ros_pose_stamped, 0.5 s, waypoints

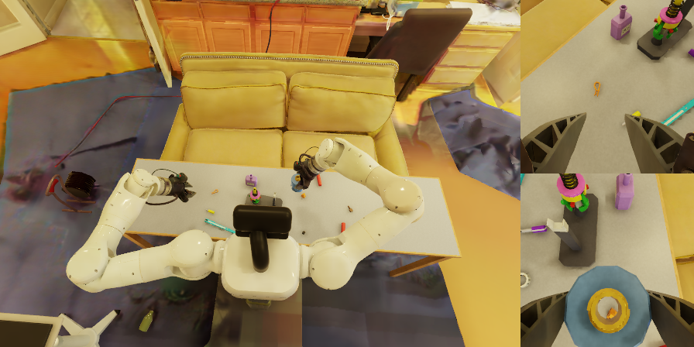R 424 -152 389, 4 37 -93, 99 -10 0, 62. L 345 336 394, 34 -45 -83, -80 -60 0, 39. Camera -164 -8 1500, 49 3 -87, 6 -100 0
right_pose: {position: {x: 0.4237, y: -0.1525, z: 0.3888}, orientation: {x: -0.728, y: -0.658, z: -0.142, w: 0.129}}
right_gripper: {position: 0.0619}
left_pose: {position: {x: 0.3446, y: 0.3362, z: 0.3940}, orientation: {x: 0.856, y: -0.426, z: 0.262, w: 0.130}}
left_gripper: {position: 0.0391}

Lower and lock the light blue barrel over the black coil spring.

right_pose: {position: {x: 0.3843, y: 0.0326, z: 0.4511}, orientation: {x: -0.505, y: -0.829, z: -0.123, w: 0.206}}
right_gripper: {position: 0.0213}
left_gripper: {position: 0.0397}
